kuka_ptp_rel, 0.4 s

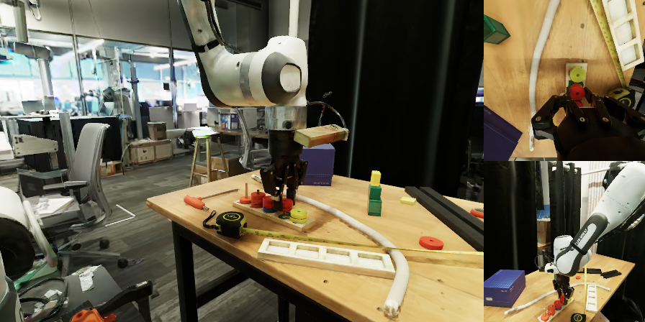R joints 7 18 5 -129 -2 148 -81, 532 113 41, 1 0 -100, -100 -7 -1, 37. Camera 78 -301 271, 61 76 -21, 78 -63 -2

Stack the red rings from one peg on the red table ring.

PTP_REL {A1 -3.04, A2 -1.85, A3 -2.01, A4 3.56, A5 1.21, A6 -5.43, A7 -5.97}
GRIP(0.1)
